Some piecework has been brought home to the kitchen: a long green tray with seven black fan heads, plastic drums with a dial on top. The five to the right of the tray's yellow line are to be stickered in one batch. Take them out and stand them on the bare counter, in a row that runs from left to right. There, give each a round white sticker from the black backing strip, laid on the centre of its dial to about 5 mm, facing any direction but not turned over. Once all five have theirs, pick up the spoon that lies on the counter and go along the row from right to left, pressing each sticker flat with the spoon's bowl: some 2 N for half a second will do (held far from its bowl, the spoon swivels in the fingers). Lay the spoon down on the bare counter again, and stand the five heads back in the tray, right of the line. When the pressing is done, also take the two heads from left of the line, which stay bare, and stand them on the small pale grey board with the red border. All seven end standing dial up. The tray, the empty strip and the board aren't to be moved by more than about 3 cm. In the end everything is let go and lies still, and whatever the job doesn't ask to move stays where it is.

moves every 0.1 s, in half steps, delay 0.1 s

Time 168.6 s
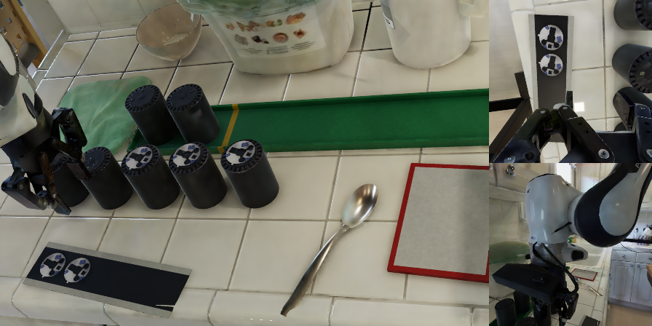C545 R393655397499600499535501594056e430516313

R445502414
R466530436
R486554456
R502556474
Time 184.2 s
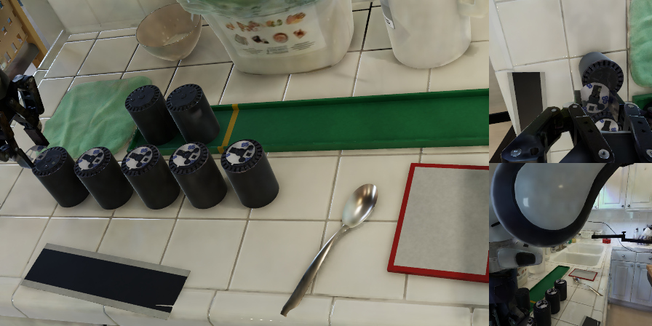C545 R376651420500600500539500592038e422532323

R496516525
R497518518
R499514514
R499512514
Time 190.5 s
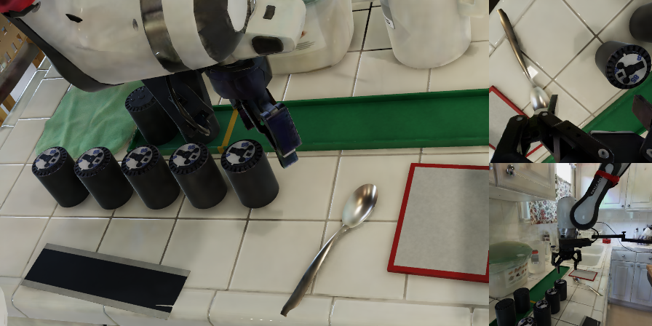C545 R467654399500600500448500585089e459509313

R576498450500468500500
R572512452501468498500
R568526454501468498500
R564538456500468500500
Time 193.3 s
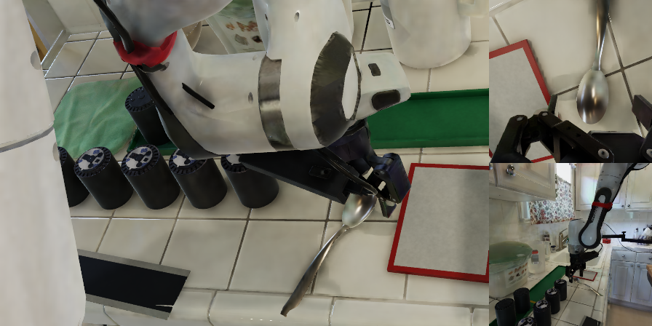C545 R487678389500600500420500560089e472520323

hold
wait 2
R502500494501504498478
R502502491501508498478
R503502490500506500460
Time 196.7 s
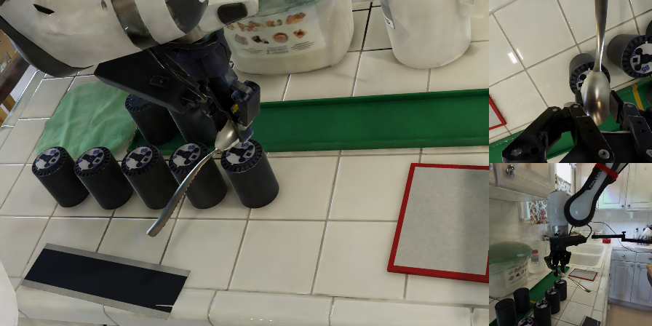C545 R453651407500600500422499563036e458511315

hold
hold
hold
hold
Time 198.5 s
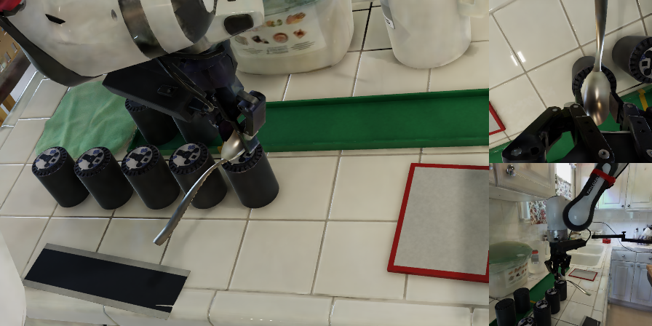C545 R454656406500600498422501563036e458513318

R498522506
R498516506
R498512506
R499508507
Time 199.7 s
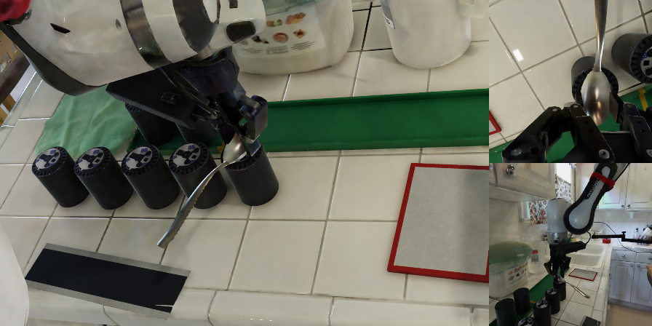C545 R454657407500600500422500563036e457514319

R500508497
R500508497
R500508497
R500508497
R500508497
R500508497
R500508497
R500508497
R500480497
R500454497
R470450502
R443446509
R431450507
R420464509
R425474508
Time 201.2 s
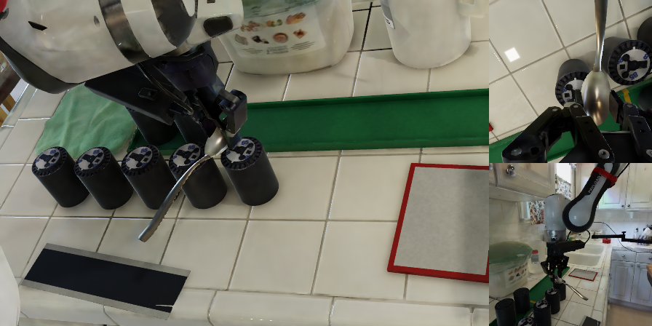C545 R446654410500600502422499563036e455514318

R433482509
R443488511
R460492509
R478500508
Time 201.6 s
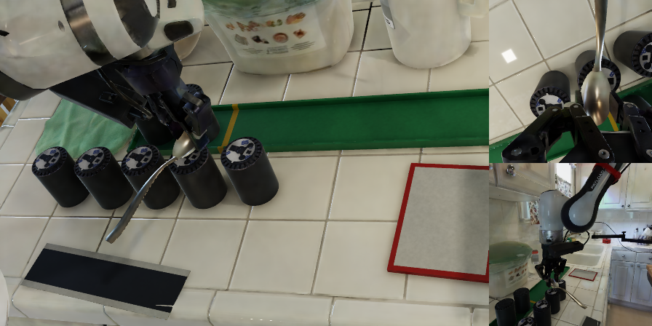C545 R436653411500600502422499563036e451514318

R491506508
R498502506
R498502506
R498502506
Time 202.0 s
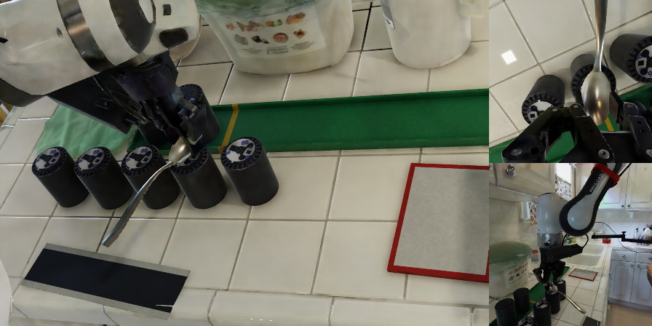C545 R434656411500600501422499563036e450516320

R498498506
R499500504
R500504500
R500510497
R500510497
R500510497
R500510497
R500510497
R500510497
R500510497
R500508497
R500508497
R500508497
R500508497
R500508497
R500508497
R500508497
R500508497
R500508497
R500508497
R500508497
R500508497
R500508497
R500508497
R500482497
R500454497
R471448505
R443444511
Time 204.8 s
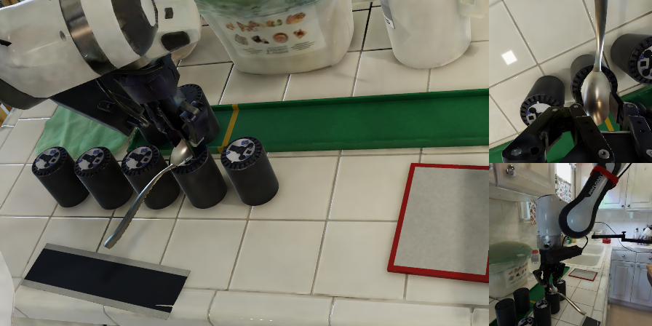C545 R434657412500600501422499563036e450517321

R433448511
R420460512
R425474512
R432484513
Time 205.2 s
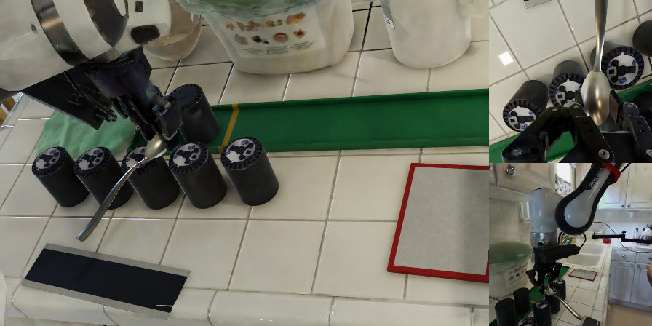C545 R425654414500600502422499563036e447517321

R441490515
R460490512
R479496511
R490500510
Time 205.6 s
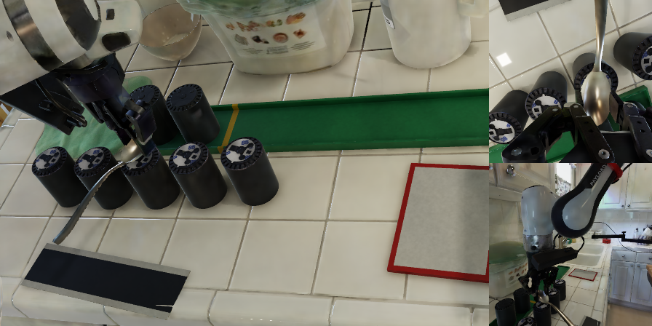C545 R416655415500600502422499563036e444519322

R497496508
R497496508
R498496506
R498494506
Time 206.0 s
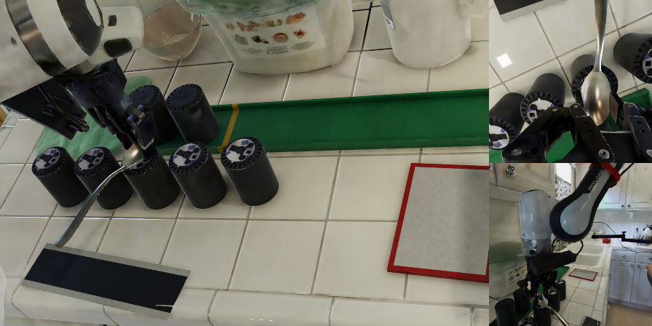C545 R416657415500600501422499563036e443521323

R498500503
R499504502
R498510499
R500512497
R500510497
R500510497
R500510497
R500510497
R500510497
R500510497
R500510497
R500510497
R500510497
R500510497
R500510497
R500510497
R500510497
R500510497
R500510497
R500510497
R500510497
R500510497
R500510497
R500482497
R500454497
R471450505
R443446511
R427448512
R415462515
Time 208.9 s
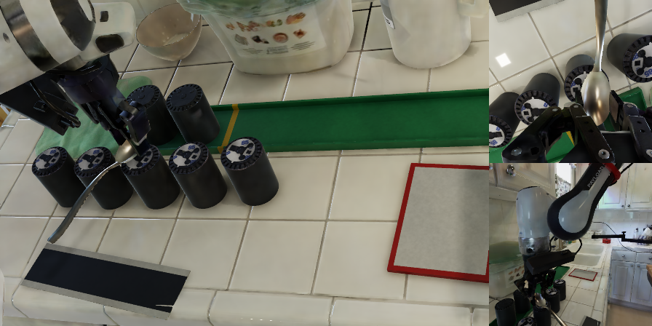C545 R412655417500600502422499563036e442521323

R417476516
R427488519
R438494521
R455492518
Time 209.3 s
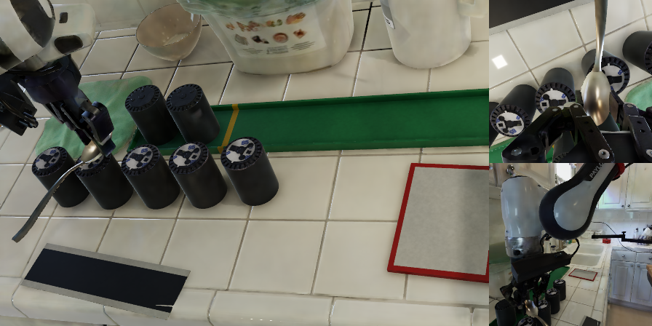C545 R400654418500600502422499563036e438524324

R473496515
R487498513
R495494509
R497494508
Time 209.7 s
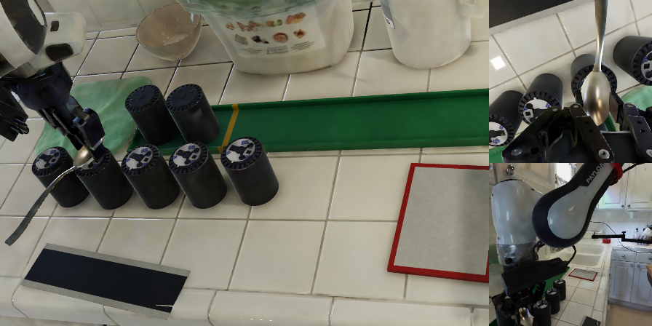C545 R396657420500600501422499563036e436527326

R496492505
R496494505
R498500503
R498504499
R500510497
R500512497
R500510497
R500510497
R500510497
R500510497
R500510497
R500510497
R500510497
R500510497
R500510497
R500510497
R500510497
R500510497
R500510497
R500510497
R500510497
R500510497
R500510497
R500510497
R500510497
R500482497
R500454497
R471450505
R443446514
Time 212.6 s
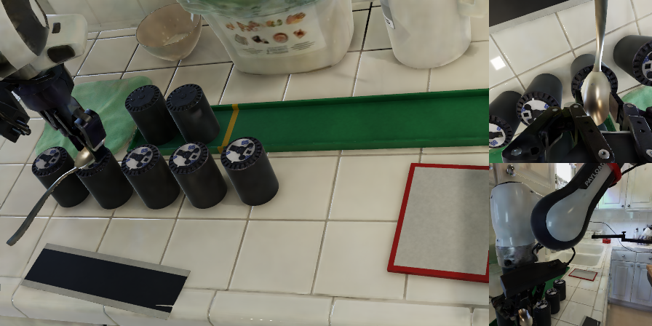C545 R396657421500600502422499563036e435528326

R431448514
R416464521
R419480523
R426490526
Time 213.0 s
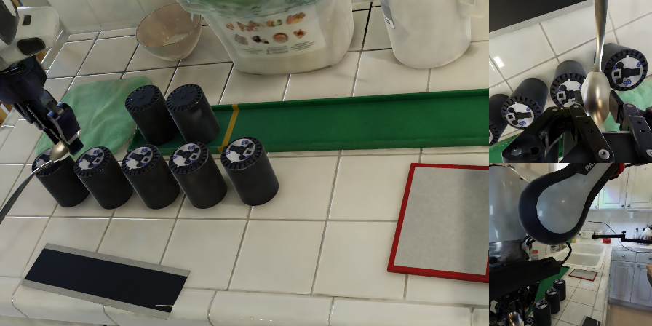C545 R386653422500600502422499563036e432530326

R436494527
R454490523
R472492519
R485496516
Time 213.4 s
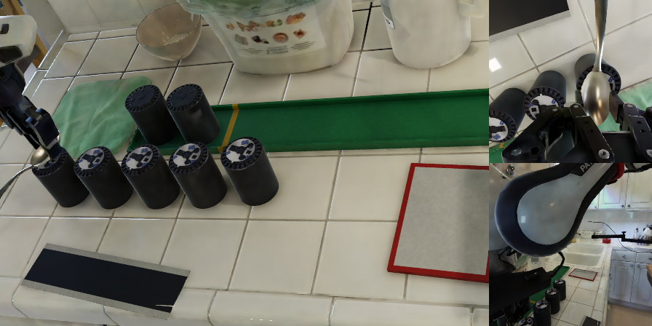C545 R377656425500600502422499563036e428536329

R494490511
R497490508
R496492505
R496494505
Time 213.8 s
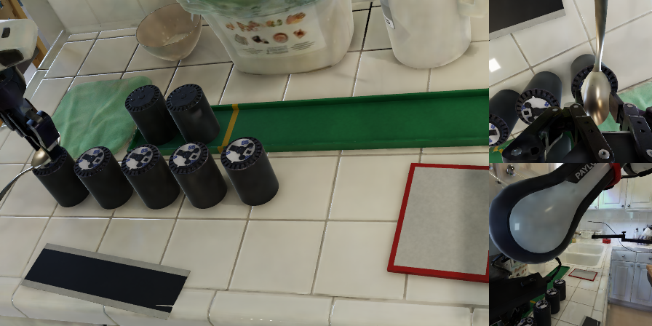C545 R377657426500600501422499563036e427539329

R499500502
R498504499
R500510497
R501510496
R500510497
R500510497
R500510497
R500510497
R500510497
R500510497
R500510497
R500510497
R500510497
R500510497
R500510497
R500510497
R500510497
R500510497
R500510497
R500510497
R500510497
R500510497
R500510497
R500478497
R500446497
R529444489
R559442480
R576444473
R594450467
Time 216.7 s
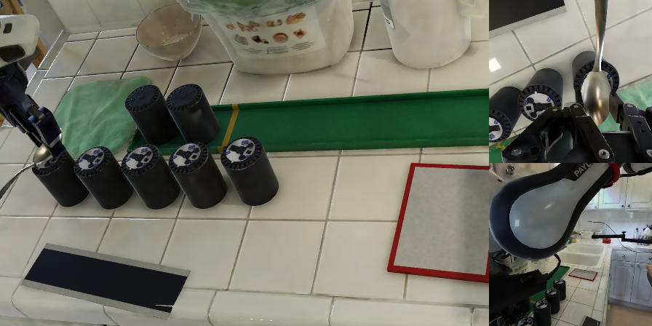C545 R379656426500600501423499564036e428537329

R601454462
R604458457
R576458460
R576458458
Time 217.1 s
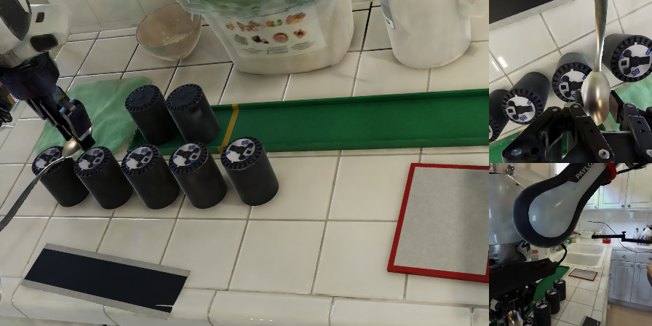C545 R393655424501600501424501565036e434531328

R577458456
R588460455
R571460461
R573460461
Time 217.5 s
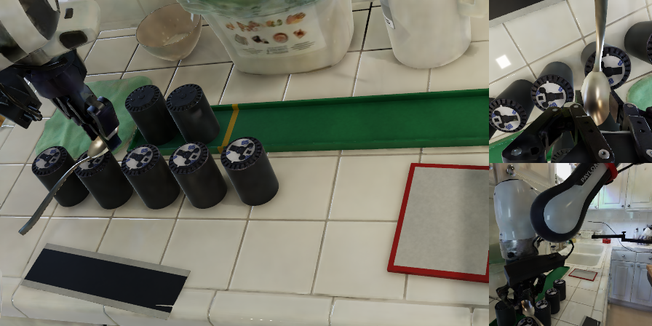C545 R406655421502600500423501564036e439525326

R576460460499496504490
R586462458499496504490
R567462463499496504490
R569462463498496506490
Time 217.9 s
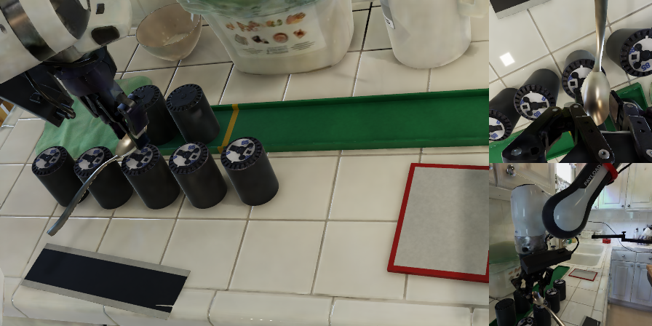C545 R416654418502600501423502564036e443522324

R573462461498496506490
R583462458498498506490
R565462465501498506490
R567462463501498506490
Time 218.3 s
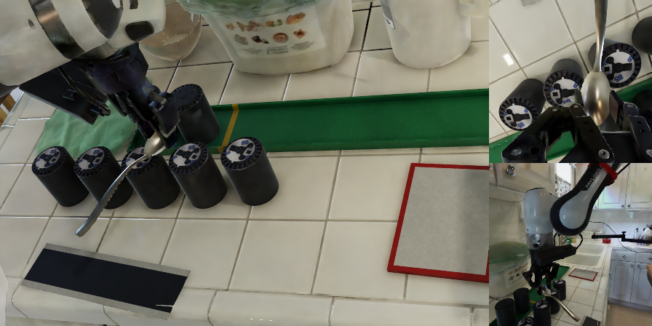C545 R427654415502600500423502564036e447518322

R569462463501496506490
R580464458499496504490
R563464465499496504490
R567464466501498506490
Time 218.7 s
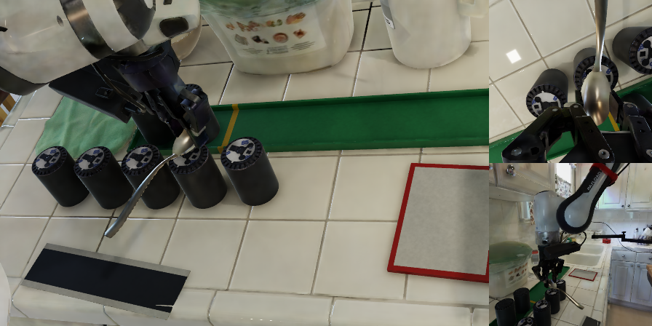C545 R438654412503600500423502564036e451516320

R568464464499498507490
R581466461499496507490
R563466468501496506490
R566466467
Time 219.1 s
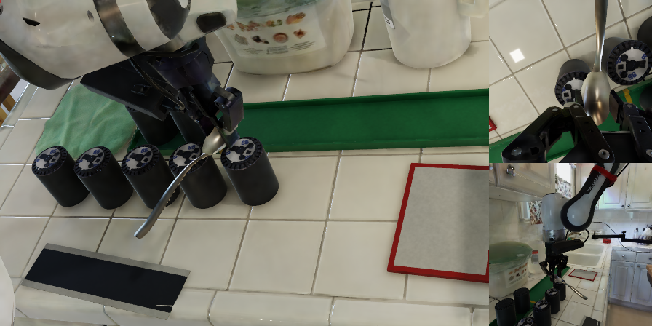C545 R451654409502600500423502564036e455513318

R567466466
R577466463
R560466468
R563472468
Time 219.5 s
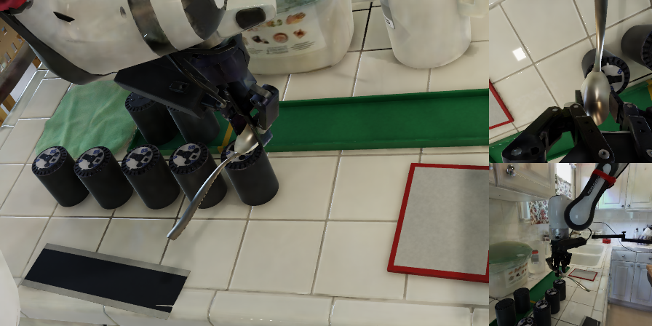C545 R461654406502600500423502564036e458512316

R566480467
R573486465
R577504466
R573518468
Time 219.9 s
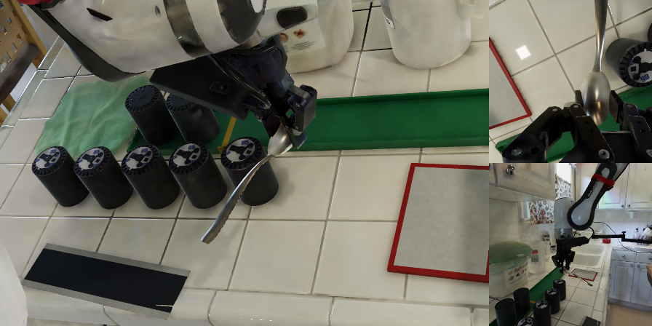C545 R472655403502600500423502564036e462512316

R568532471
R545524482
R522540492
R504548498
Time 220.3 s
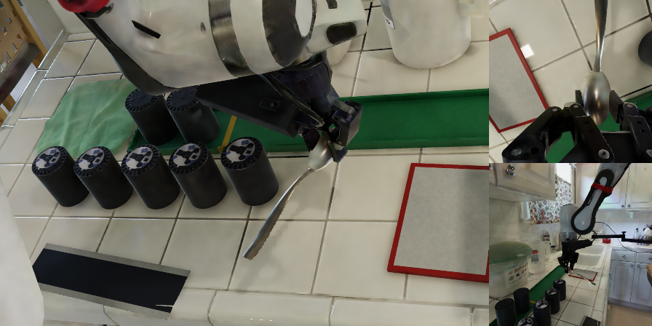C545 R482661399502600500423502564036e466514317

R496554502
R496546505
R495536509
R497526513
